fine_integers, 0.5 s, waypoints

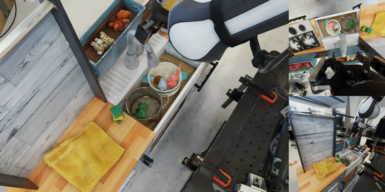R 621 -35 382, 25 0 -97, 12 99 3, 77. Camera 401 295 948, 22 -28 -93, -79 -61 0
62136,-3477,38171,1835,28865,246,7678

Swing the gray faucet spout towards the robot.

done
